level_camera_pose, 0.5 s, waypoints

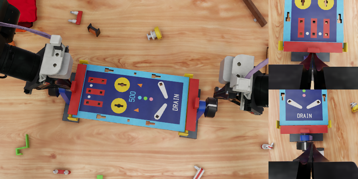R 172 589 135, -78 60 16, 15 -6 99, 0. L -150 624 165, 78 61 -14, -12 -8 -99, 0. Camera 755, 0 97 24, 100 0 0
R543647284422560516515494599000 L463656291578561486488492401000

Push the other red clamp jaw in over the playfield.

R542651281419558508513504599000 L464655292580558486486495401000
